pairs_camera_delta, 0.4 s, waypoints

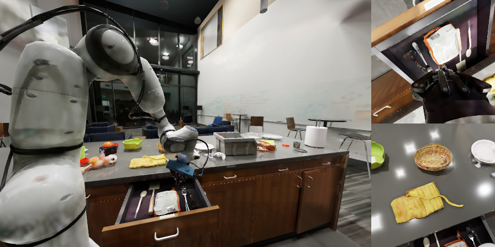R -46 342 684, -22 93 30, -93 -29 22, 5. Camera 436, -1 -99 -13

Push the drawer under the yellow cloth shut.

position x=+63 y=+18 z=-135 rotation rx=+0.7 ry=+20.1 rz=+10.2 grip=-5
